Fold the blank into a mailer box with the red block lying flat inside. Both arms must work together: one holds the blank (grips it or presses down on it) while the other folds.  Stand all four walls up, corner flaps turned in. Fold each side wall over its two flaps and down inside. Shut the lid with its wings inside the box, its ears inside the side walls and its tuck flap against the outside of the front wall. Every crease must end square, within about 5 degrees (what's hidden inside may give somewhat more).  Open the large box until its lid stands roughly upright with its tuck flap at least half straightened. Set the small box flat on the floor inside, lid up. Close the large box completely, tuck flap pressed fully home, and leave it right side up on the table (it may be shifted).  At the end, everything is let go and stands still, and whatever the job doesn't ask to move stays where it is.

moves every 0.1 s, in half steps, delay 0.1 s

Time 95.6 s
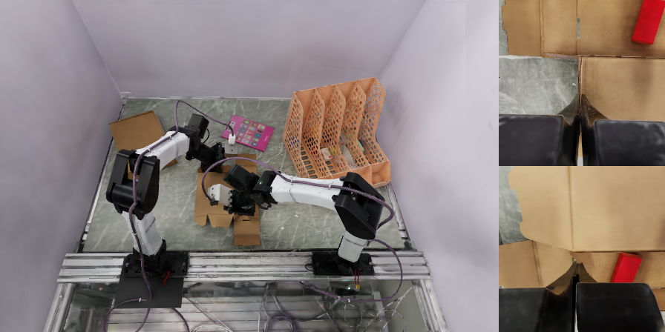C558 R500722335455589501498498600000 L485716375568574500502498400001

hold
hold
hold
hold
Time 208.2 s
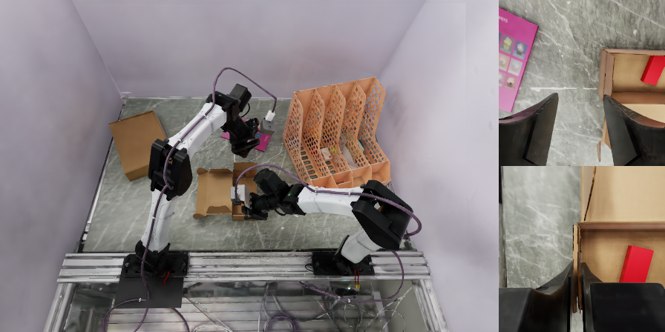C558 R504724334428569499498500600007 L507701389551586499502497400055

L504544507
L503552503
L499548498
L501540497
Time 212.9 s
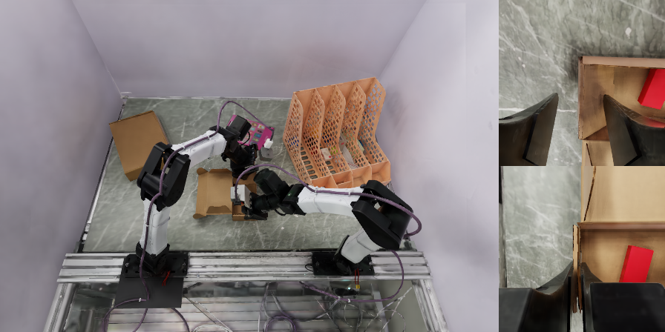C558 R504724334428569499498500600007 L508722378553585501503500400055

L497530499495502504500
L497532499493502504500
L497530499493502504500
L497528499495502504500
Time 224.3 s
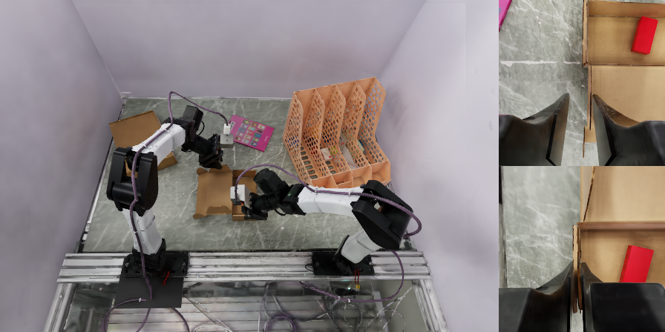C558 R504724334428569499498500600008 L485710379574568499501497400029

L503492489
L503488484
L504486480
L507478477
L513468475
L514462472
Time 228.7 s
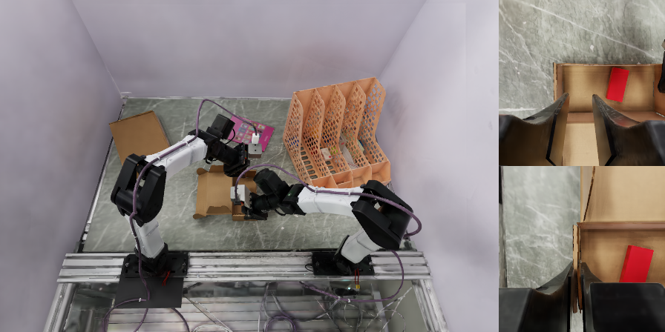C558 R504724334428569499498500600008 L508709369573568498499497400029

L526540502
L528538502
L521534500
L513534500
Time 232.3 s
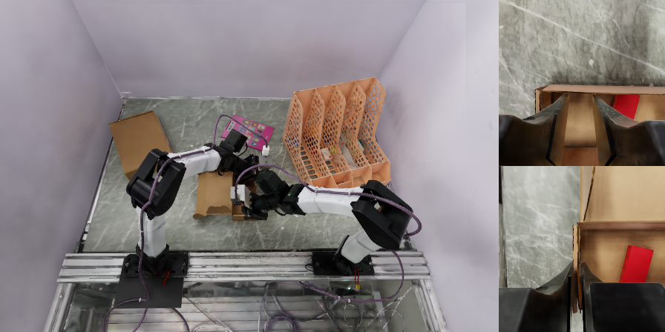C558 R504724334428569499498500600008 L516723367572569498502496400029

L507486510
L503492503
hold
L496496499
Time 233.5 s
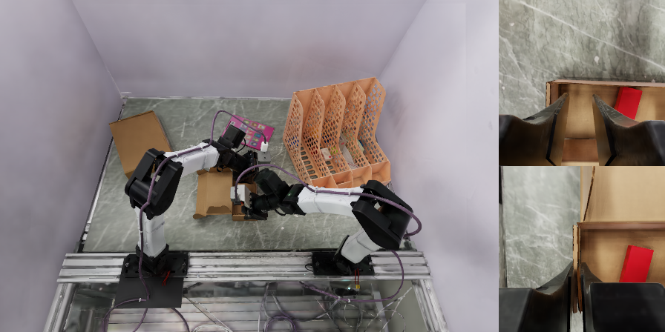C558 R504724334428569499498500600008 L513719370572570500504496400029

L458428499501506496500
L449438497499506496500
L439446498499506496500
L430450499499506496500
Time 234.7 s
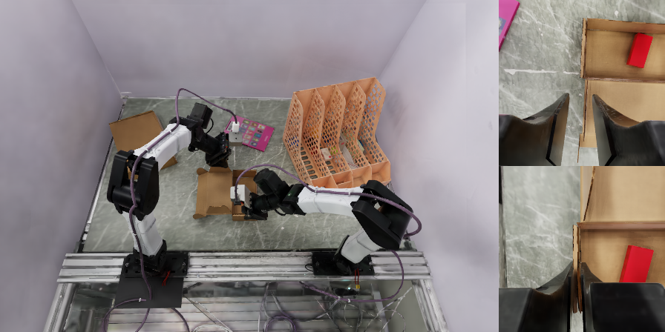C558 R504724334428569499498500600008 L490706378571570502505497400029

L477490480499508492500
L489496478499508492500
L493500477498506492500
L493502477496506493500
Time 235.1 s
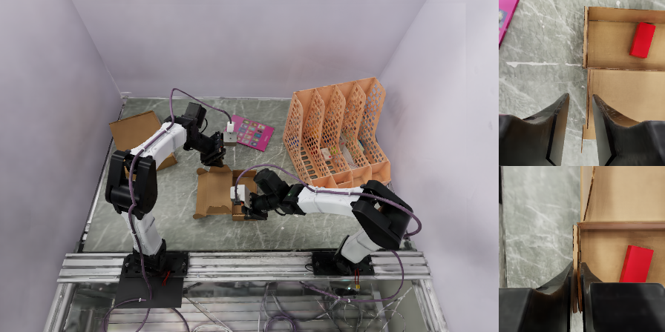C558 R504724334428569499498500600008 L486706379571570502504499400029

L491508478496504493500
L491514478496504493500
L491520478496504493500
L491518478496504493500
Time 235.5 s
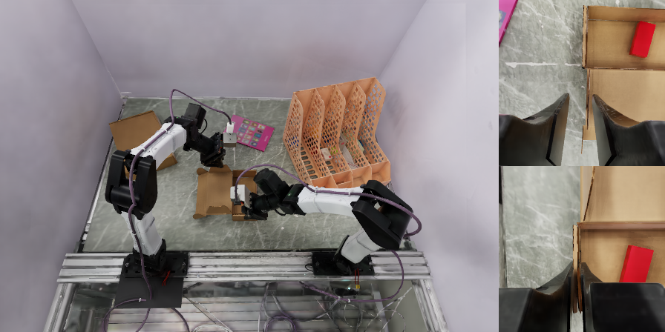C558 R504724334428569499498500600008 L486707378572570501503499400029

L492512482496502493500
L492508482496502493500
L494506481496502493500
L493506479494502495500
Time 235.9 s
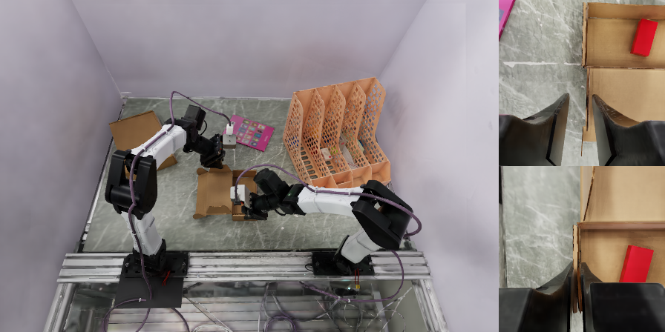C558 R504724334428569499498500600008 L486708378572570501502499400029

L493504479494502494500
L493504479494502494500
L494502481496502495500
L496496487
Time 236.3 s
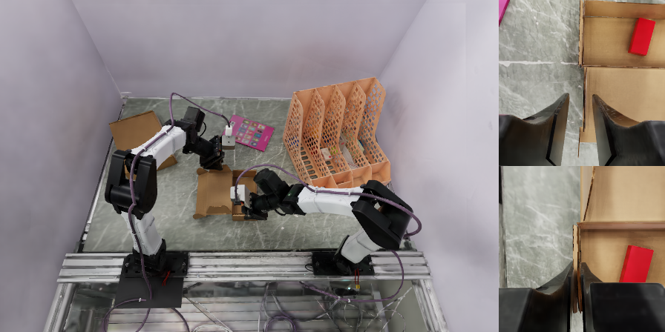C558 R504724334428569499498500600008 L485710377573569500503497400029

L499490492
L501488497
L499492498
hold
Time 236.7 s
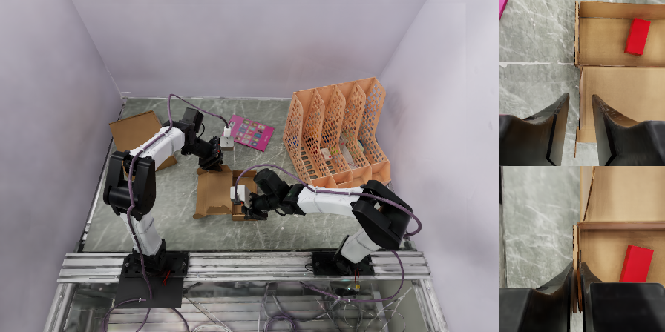C558 R504724334428569499498500600008 L485709376574567500501498400029

L497504499
L497504499
L497504499
L499504498
L499504498
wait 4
L499502496
L499502490
L500502485
L500500485
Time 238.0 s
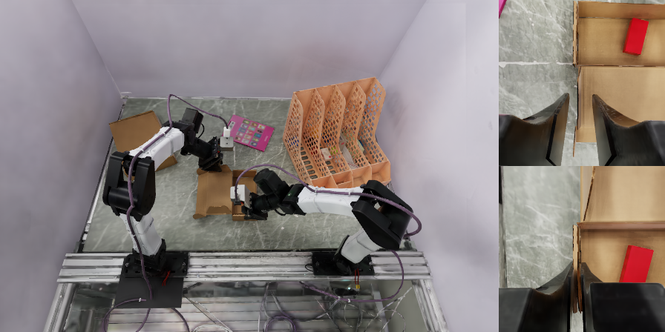C558 R504724334428569499498500600008 L485709375574568499501497400029

L501492491
L505490494
L505492494
L505494494
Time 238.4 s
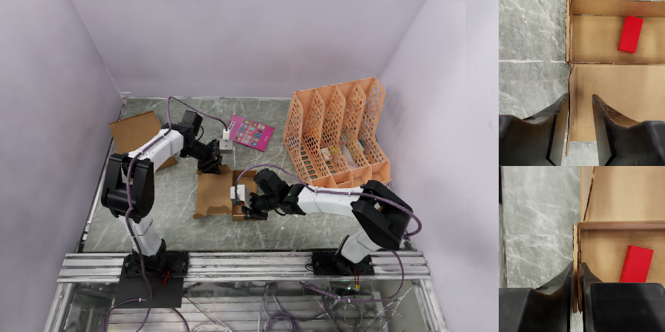C558 R504724334428569499498500600008 L485710373574568498501496400029

L505492496
L506492500
L506492500
L508492499
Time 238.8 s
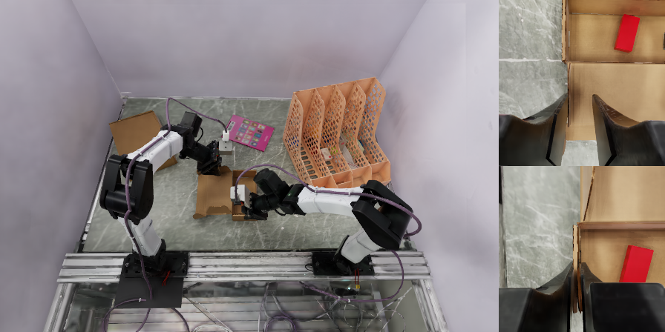C558 R504724334428569499498500600008 L484710372573568498501496400029

L507492502
L508492504
L506492505
L508492504
L506494505
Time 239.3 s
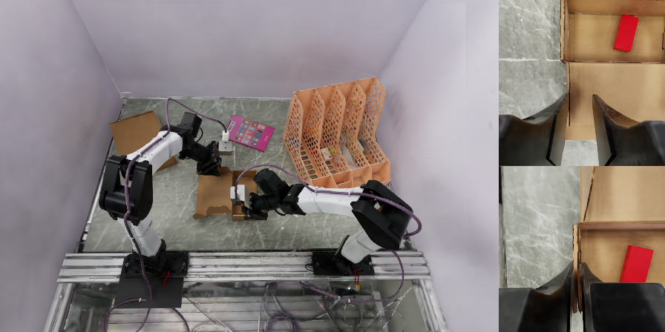C558 R504724334428569499498500600008 L484709371574568498502496400029

L506496505
L503500503
hold
L498504501
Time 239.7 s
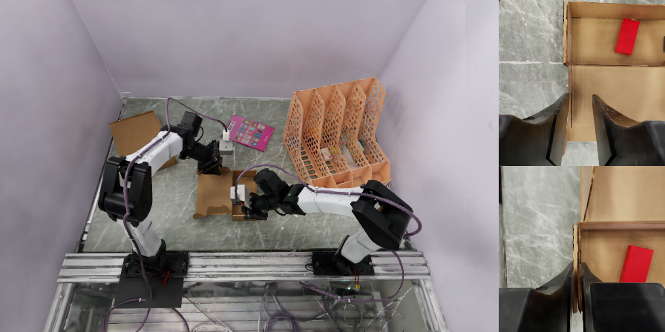C558 R504724334428569499498500600008 L485708372574567500502497400029

hold
hold
hold
L497498505
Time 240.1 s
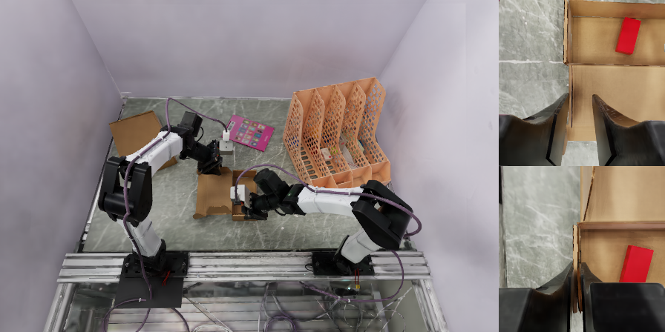C558 R504724334428569499498500600008 L485709372574568500502498400029

L495494510
L495492516
L492488521
L490480522
L483478520
L478480517
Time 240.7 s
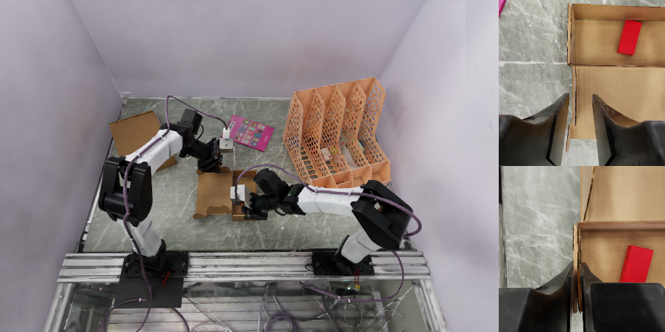C558 R504724334428569499498500600008 L485706373574568501502499400029

L473480515
L464488513496502489500
L456500512495504478500
L452506509495504470500
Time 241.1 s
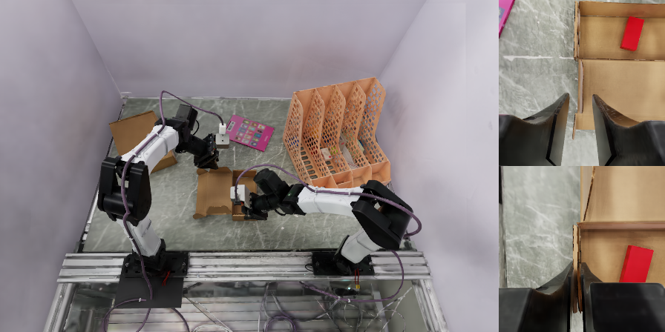C558 R504724334428569499498500600008 L481703375574567502503500400029

L459510504495506466500
L475510495496508468500
L490508488493510473500
L494508487492508475500
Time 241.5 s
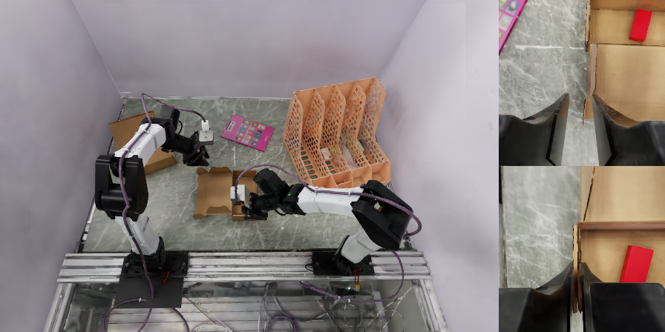C558 R504724334428569499498500600008 L473704378581559504504501400029

L494506489493506477500
L489506493493504477500
L486506494493504477500
L485508492492504475500
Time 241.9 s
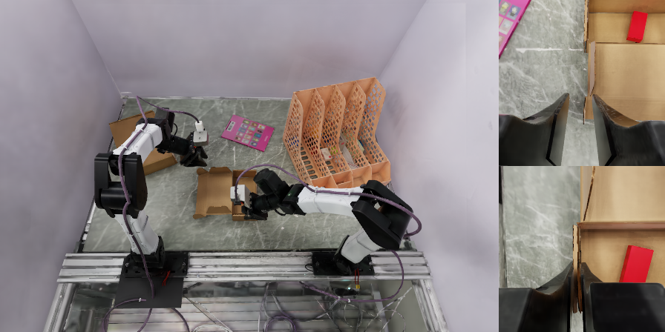C558 R504724334428569499498500600008 L471704378584554503502502400029

L489508493493504477500
L496502493494502481500
L502498493493502483500
L504498492493502485500
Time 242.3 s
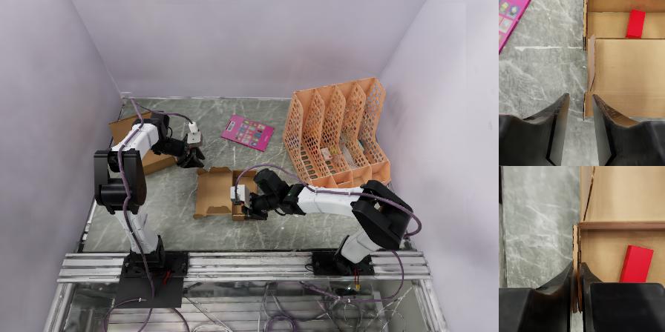C558 R504724334428569499498500600008 L469705378587550502502501400029

L502498493492500488500
L503500495492500488500
L501500496493500490500
L499500498496500493500
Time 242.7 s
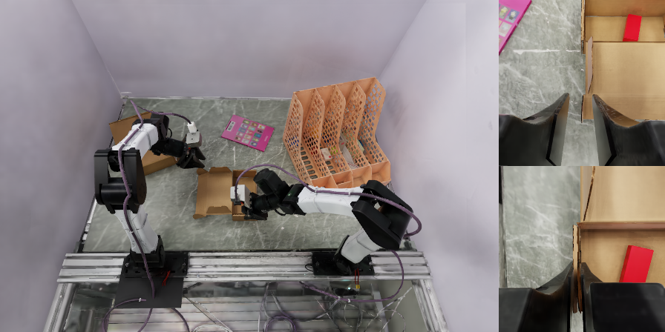C558 R504724334428569499498500600008 L470705378589547501501500400029

hold
L501494502
L501494504
L499496504
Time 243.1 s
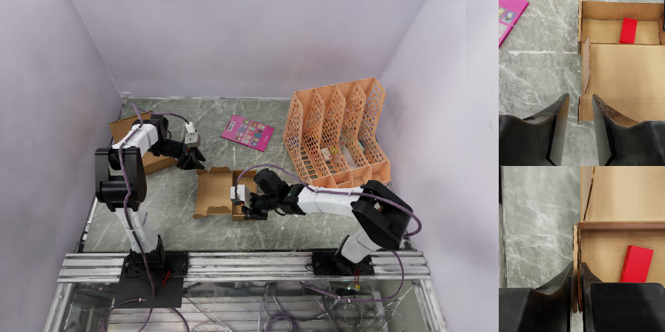C558 R504724334428569499498500600008 L470706377590544500501497400029

L499496504
L499496504
L499496504
L499496504
L499498504
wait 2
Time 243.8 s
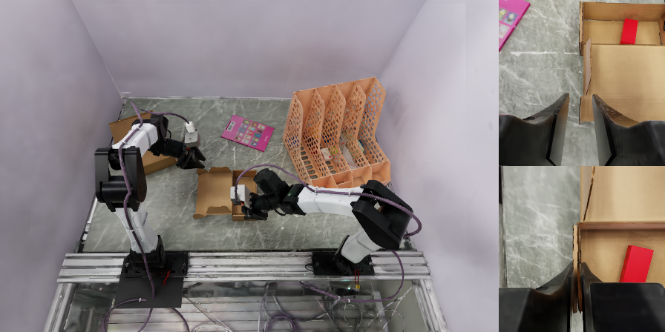C558 R504724334428569499498500600008 L470705377590544500501498400029

hold
L496514501499500498500
L490530501501500496500
L487542500500500494500
L485552500499500490500
L492550494497500490500
L499546490497502490500
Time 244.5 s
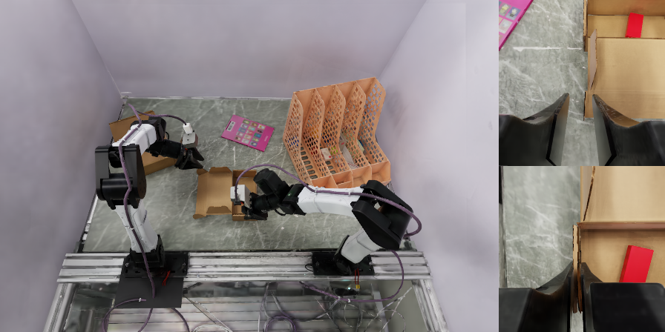C558 R504724334428569499498500600008 L467709379590543501502499400029

L505540488498502492500
L505536490499502492500
L505538488498500492500
L505538488496500493500
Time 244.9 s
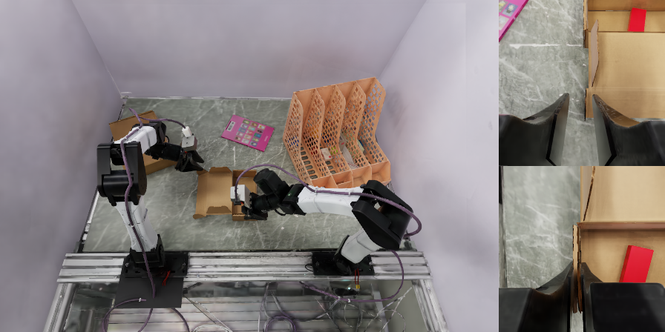C558 R504724334428569499498500600008 L467712379591541501501500400029

L505538488496500495500
L503532491496500495500
L505528488496500495500
L505522488496500495500
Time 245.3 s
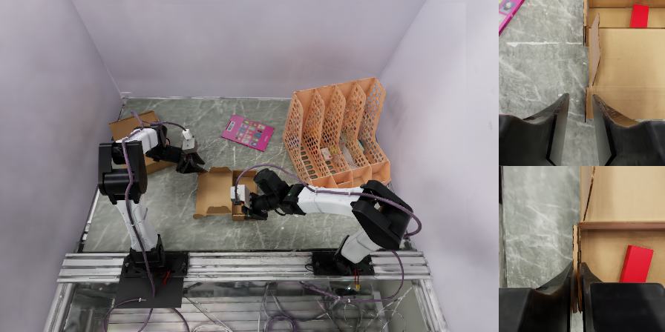C558 R504724334428569499498500600008 L468715379592540501501500400029

L504520486494500495500
L504520486494500495500
L503520484494500495500
L502518487494500495500
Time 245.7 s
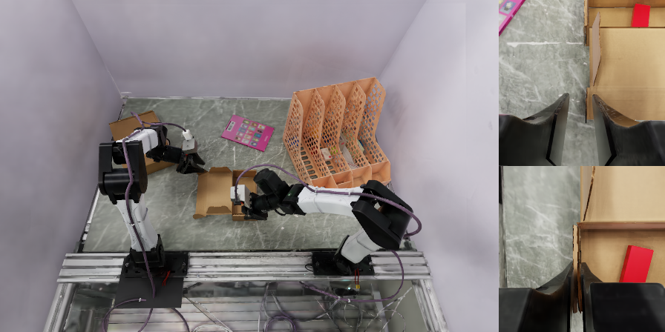C558 R504724334428569499498500600008 L468715379592540501501501400029

L501510491
hold
hold
L498498501500500500470
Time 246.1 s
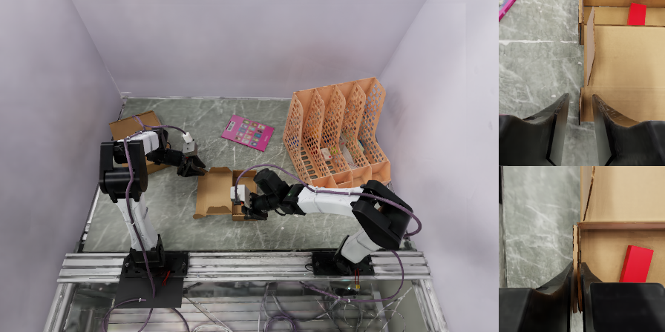C558 R504724334428569499498500600008 L468718377593538500501498400029

L498498501500500500470
L498498501501500502482
hold
hold
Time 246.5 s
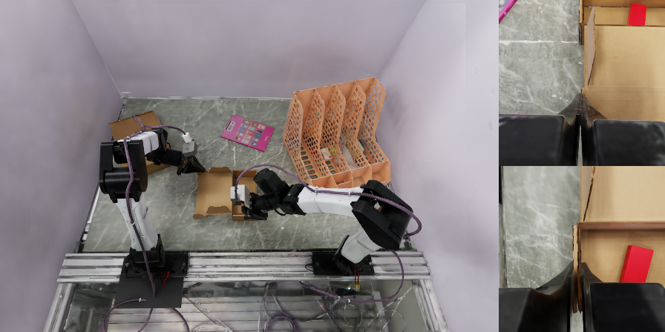C558 R504724334428569499498500600008 L468718377593538500501498400000

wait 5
L502486499500500515500
L504472501498500528500
L507460502500500540500
L510448505501498548500
L514444506501498550500
L513448507500496552500
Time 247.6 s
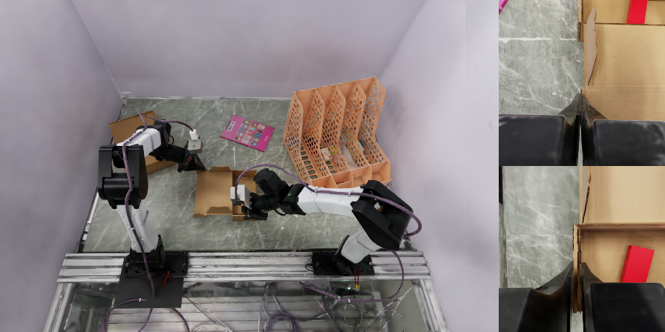C558 R504724334428569498498500600008 L469714377587549499500498400000

L513452507498496553500
L514454504498496553500
L518454503500496552500
L517454501502496552500
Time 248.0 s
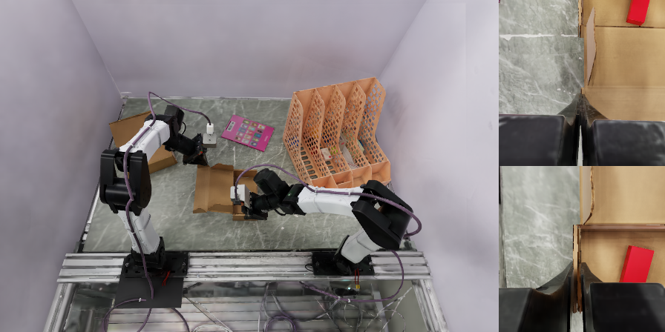C558 R505724334428569499499500600008 L472707378572570498500497400000

L519454500502496552500
L521454500502496552500
L521462500500494552500
L520474502499494555500
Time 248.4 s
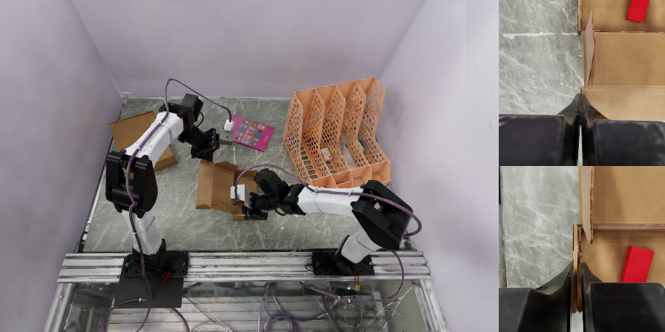C558 R505724334428569499499500600008 L478699377555583498499498400000

L518486505497492556500
L518488505499492557500
L516488503500494554500
L513488502501494550500
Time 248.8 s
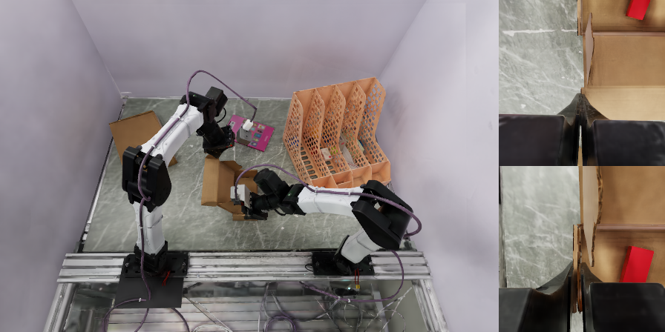C558 R505724334428569499499500600008 L483696378538593497499497400000

L507488502503494543500
L497494503502494533500
L497494503503496529500
L499494503504496526500
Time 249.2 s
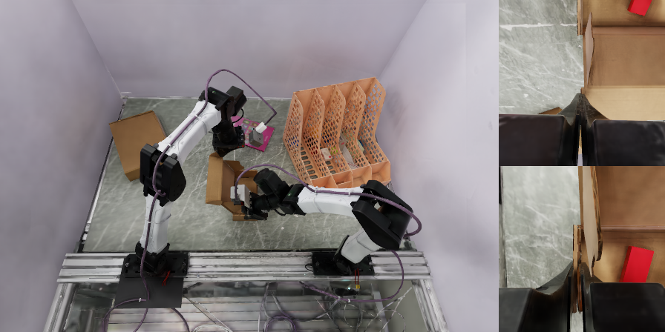C558 R504724334428569499499500600008 L487694378521598496500496400000

L506492505505498528500
L510492505507498527500
L510492505507498527500
L504494505507498523500
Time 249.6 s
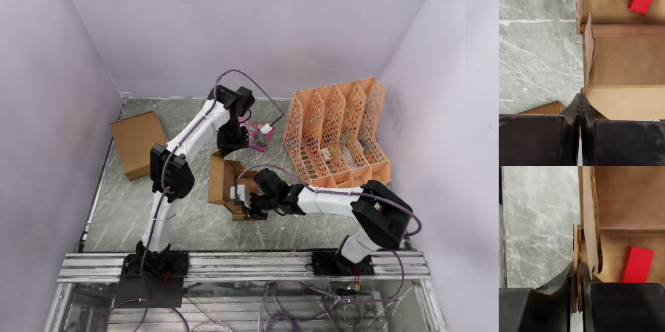C558 R504724334427569499498500600008 L489694378512599495502495400000

L495494504505498517500
L491496505502498514500
L490496503502498512500
L492496502502498512500
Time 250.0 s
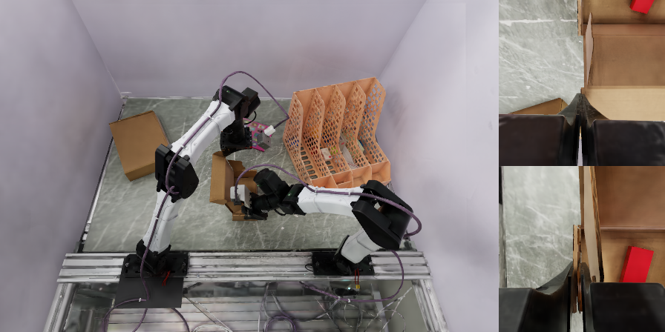C558 R504724334427569499498500600008 L490693378508600497501497400000

L492496502502498512500
L492496502502498512500
L492496502501498510500
L492496501501498508500
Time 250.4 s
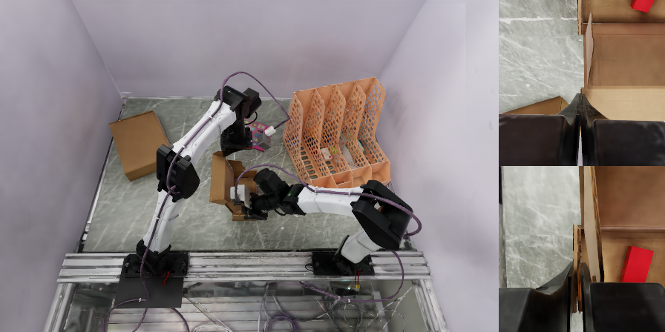C558 R504724334427569499498500600008 L490693378506600497501497400000

L494496500498498507500
L494498500
L494498500
L496498499
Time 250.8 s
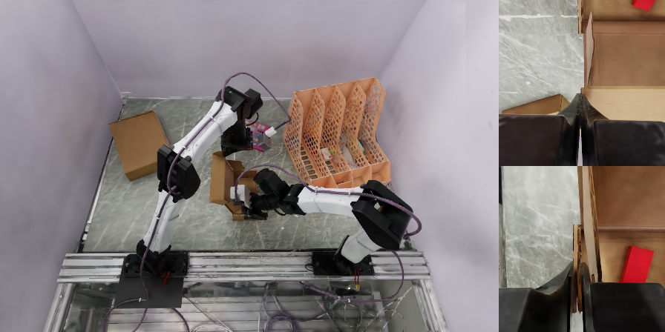C558 R504724334427569499498500600008 L490693378504600498502498400000

L496498499
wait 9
L497500497498500501516
L498500492498500501516
L498500492498500501514
L503502489
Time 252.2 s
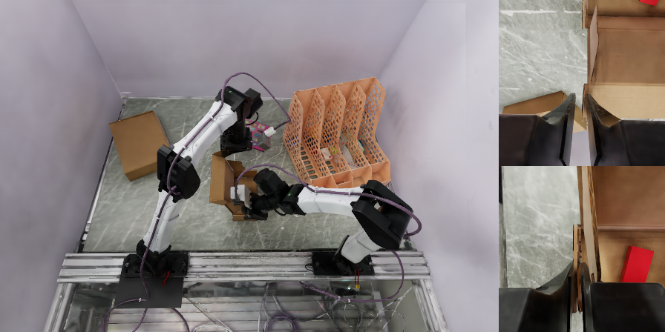C558 R504724334428569498498500600008 L489693378502600500502500400015

L503502489496500482500
L505500488496502468500
L507498489498502453500
L525482505507502437500
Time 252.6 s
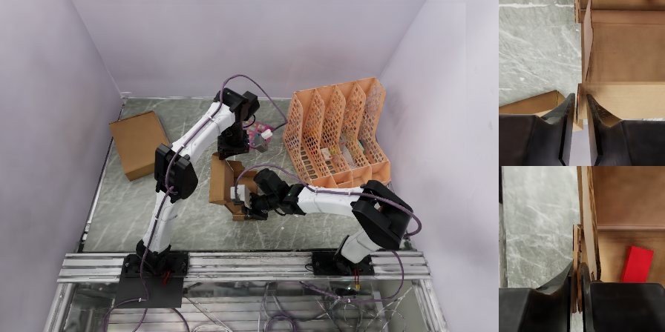C558 R505724334428569498498500600008 L485695376501600495504495400015

L543476518514504426500
L553478521518506423500
L558486524516508424500
L558486524516508424500
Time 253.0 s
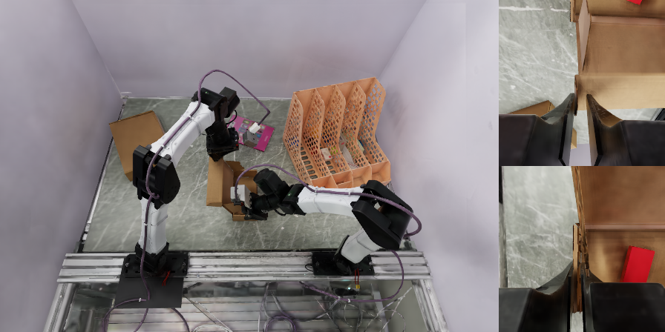C558 R505724334428569498498500600008 L482694375523597494506493400015

L558482526518508423500
L557478522518508423500
L557472522520510422500
L557468522521510420500
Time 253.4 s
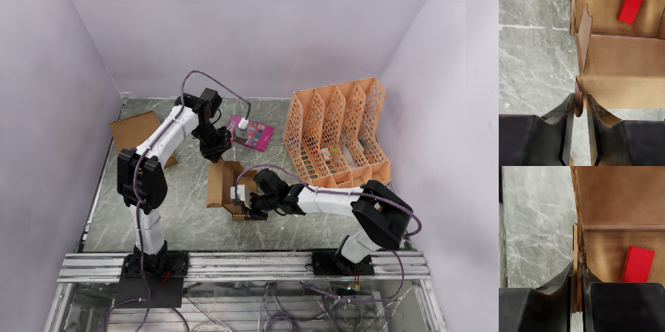C558 R505724334428569498498500600008 L482695374542591494507491401015

L557466522521510420500
L555464520521510422500
L553462521524512436500
L550460520524512450500
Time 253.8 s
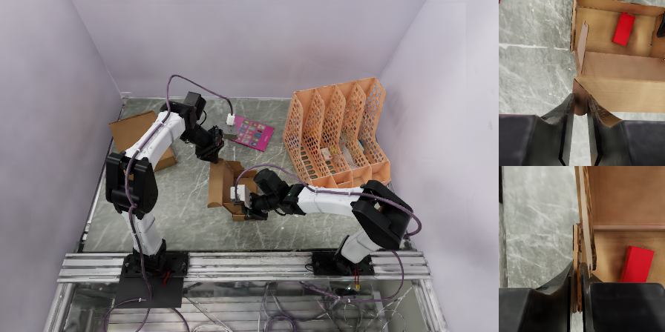C558 R505724334428569498498500600008 L482696375565576496508489401015

L550460518523512461500
L543462516521510468500
L538466513521510472500
L533470513519510475500
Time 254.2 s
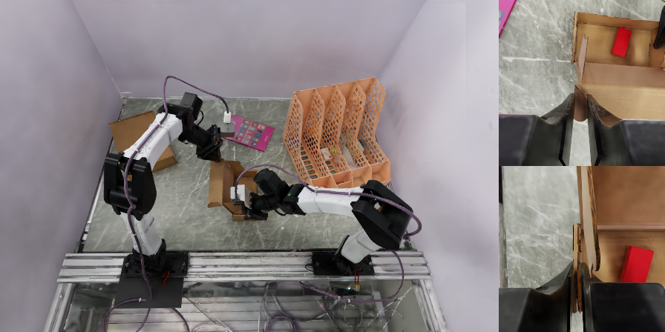C558 R505724334428569498498500600008 L485695376572570497506490401015

L532470515520508477500
L526476517517506482500
L522482518514504485500
L516490516510504491500
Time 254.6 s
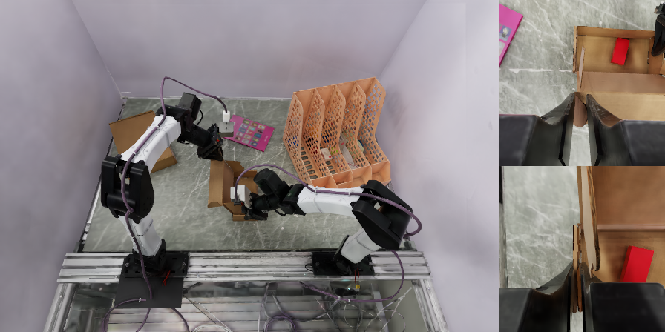C558 R505724334428569498498500600008 L487692376577564498502495400015

L510496512505502496500
L504502505
L501504504
L501504502
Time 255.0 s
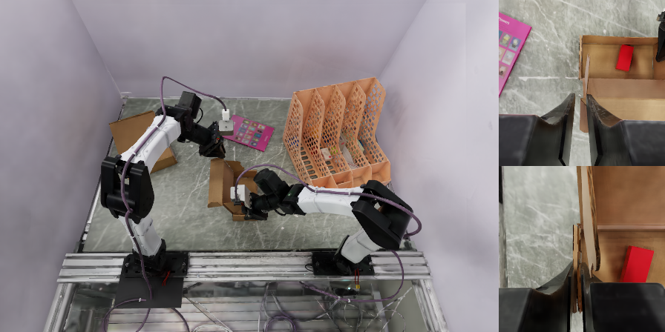C558 R505724334428569498498500600007 L489691377579561500501499400015

L498504501
L498504501
L496504501
L498504501
L498504501
L498504501
L498504501
L498504501
L498504501
L499502503
hold
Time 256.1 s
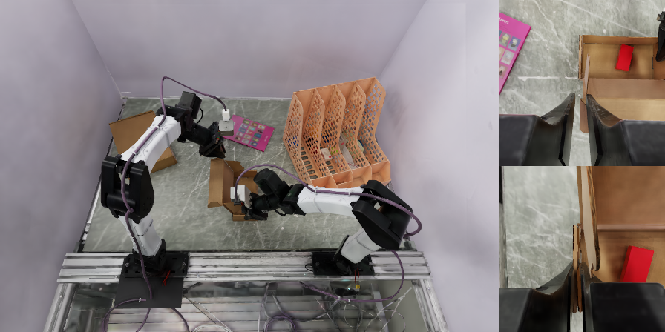C558 R505724334428569498498500600007 L489691377579561500501498400015

hold
hold
hold
hold
